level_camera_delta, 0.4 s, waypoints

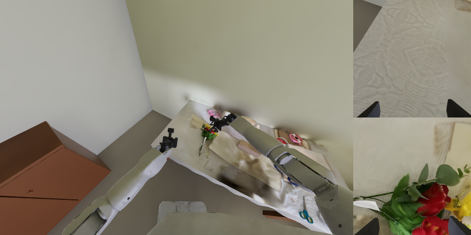R 318 748 537, -53 82 21, 36 -1 93, 64. L -40 717 398, 13 71 69, 98 -1 -18, 62. Base. Camera 909, 0 75 66, 100 0 0

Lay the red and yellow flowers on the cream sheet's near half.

R498500500500499501499 L500500500500500500501 B501508507
